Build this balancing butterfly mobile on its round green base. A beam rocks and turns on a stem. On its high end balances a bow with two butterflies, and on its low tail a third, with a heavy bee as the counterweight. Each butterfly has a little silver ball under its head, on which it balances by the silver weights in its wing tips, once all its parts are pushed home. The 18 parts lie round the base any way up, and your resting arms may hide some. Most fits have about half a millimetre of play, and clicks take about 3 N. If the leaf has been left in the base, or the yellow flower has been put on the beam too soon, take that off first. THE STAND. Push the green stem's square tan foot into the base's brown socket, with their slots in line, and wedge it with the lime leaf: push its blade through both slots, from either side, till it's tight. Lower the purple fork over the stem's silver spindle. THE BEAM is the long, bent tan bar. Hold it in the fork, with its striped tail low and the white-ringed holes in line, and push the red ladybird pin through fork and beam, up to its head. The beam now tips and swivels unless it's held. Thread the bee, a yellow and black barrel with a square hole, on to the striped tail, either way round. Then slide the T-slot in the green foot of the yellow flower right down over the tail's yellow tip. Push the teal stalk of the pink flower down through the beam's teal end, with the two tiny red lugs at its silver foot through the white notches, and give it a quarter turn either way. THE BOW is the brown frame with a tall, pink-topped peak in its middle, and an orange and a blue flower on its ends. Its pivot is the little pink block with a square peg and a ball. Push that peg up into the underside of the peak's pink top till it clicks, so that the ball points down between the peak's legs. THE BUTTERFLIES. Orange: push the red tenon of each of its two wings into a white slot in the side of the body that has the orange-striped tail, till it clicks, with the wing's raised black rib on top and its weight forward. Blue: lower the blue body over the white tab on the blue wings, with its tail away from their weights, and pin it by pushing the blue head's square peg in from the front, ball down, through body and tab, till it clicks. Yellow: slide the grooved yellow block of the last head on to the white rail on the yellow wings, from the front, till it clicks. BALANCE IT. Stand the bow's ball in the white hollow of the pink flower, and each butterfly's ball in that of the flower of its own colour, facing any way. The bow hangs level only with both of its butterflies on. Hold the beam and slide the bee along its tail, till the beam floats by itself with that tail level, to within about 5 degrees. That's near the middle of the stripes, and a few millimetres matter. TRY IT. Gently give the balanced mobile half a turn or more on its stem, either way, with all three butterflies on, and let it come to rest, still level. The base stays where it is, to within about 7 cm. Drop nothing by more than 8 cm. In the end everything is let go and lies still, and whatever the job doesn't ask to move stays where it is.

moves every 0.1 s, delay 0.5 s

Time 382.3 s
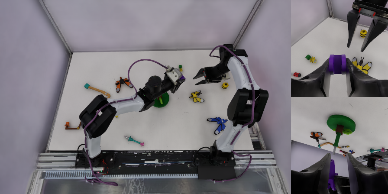C561 R562698383459590513521524405030 L540685381578505563562508422023

L470487505486471502490
L469489504486471502490
L468492502485471503490
L468495500485471503490
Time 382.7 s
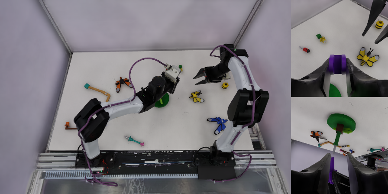C561 R561697382458590514521525405030 L534686382561519577578503437023

L468499499485471504490
L468507499485471505490
L469519499484471507490
L470528499484473508490
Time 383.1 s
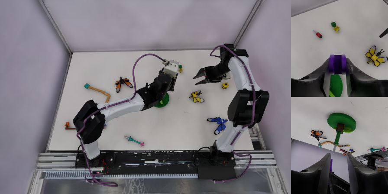C561 R561697382458590514521525405030 L527684383540530586591498458023

L473528498486478508490
L478526497491485507490
L484521497495490506490
L489517499498493504490
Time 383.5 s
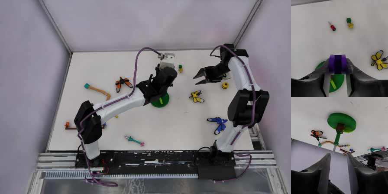C561 R561697382458590514521525405030 L520679384519540590598494482023

L492517500499495504490
L492520501499495504490
L494520501499496504490
L495517502500496503490
